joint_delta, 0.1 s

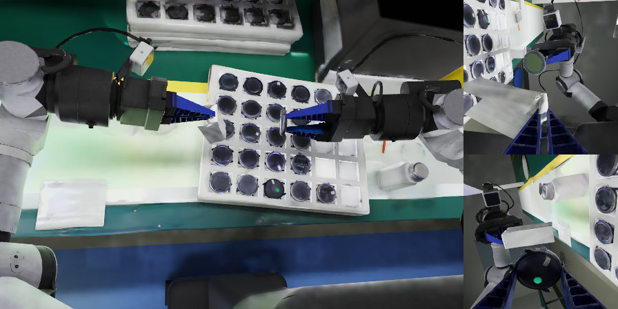R joints -28 -47 28 -96 -122 56 -73, 348 -11 215, 11 96 -27, -15 -25 -96, 48. L joints -25 51 -11 -75 134 88 94, 344 150 250, 0 -99 -14, 0 -14 99, 8. Camera 128 217 739, 28 -20 -94, -5 -98 19

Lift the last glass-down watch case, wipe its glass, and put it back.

R510449509449528470567483 L523542505456480486481492
